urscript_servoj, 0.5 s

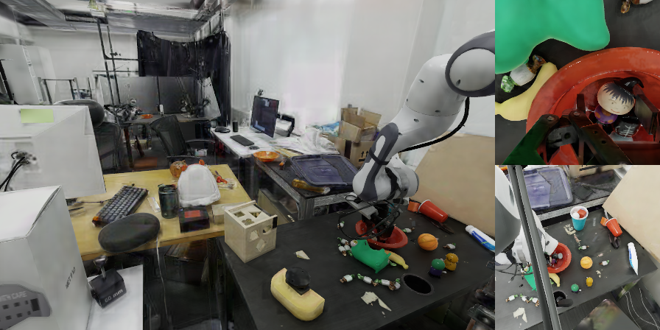R joints -7 62 -16 -103 26 160 77, 515 -269 37, -7 -8 -99, 88 -47 -2, 51. Camera 250 598 603, 71 -61 -35, -65 -76 1
servoj([-0.1257, 1.0769, -0.2843, -1.8035, 0.4452, 2.7982, 1.3423])
rq_move(102)

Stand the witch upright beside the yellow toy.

servoj([-0.1291, 1.1053, -0.2800, -1.7783, 0.4499, 2.8279, 1.3407])
rq_move(101)
